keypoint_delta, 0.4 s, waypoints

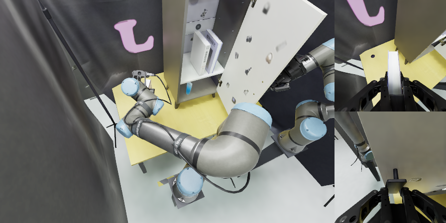R 522 651 571, -69 71 -13, -19 0 98, 31. L -126 748 633, 10 78 62, 99 -1 -15, 34. Camera 1173, 0 84 54, 100 0 0

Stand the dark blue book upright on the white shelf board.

R500500500494500530506500470 L650414500435499511501498493
